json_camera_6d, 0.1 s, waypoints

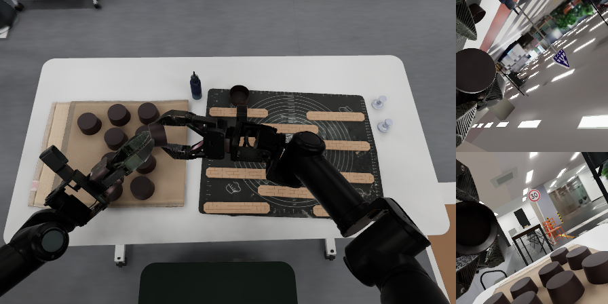R -166 -43 737, -99 -9 11, -1 78 63, 61. L -173 -40 730, 74 -66 8, 35 28 -90, 77. Camera 854, 2 -38 -93
{"right": {"position": [-0.166, -0.043, 0.737], "rotation": [0.143, -0.619, 0.772, -0.005, 0.779, 0.626], "gripper": 0.061}, "left": {"position": [-0.173, -0.040, 0.730], "rotation": [-0.573, -0.693, -0.438, 0.348, 0.279, -0.895], "gripper": 0.077}}

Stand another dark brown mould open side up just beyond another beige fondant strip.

{"right": {"position": [-0.142, -0.049, 0.745], "rotation": [0.147, -0.615, 0.774, -0.006, 0.782, 0.623], "gripper": 0.051}, "left": {"position": [-0.197, -0.036, 0.726], "rotation": [-0.572, -0.695, -0.436, 0.343, 0.280, -0.897], "gripper": 0.080}}
